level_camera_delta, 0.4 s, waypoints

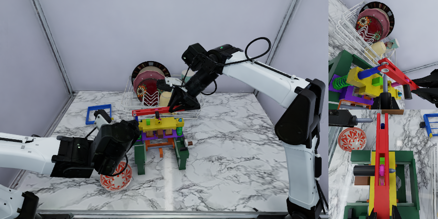R 33 405 490, -64 76 -9, -14 0 99, 16. L -93 412 412, 23 23 95, 53 -84 8, 13. Camera 652, 1 64 77, 100 -2 0

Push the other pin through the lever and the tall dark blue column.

R500497500500500494484 L501503504500500500487
